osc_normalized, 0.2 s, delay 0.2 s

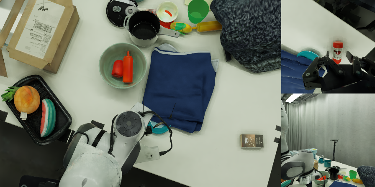R 379 -35 19, 0 1 -100, -51 86 1, 63. Camera 265 -114 1322, 20 8 -98, 35 -94 0

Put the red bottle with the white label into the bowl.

[0.000, 0.000, 0.000, 0.000, 0.000, 0.000, -0.42]
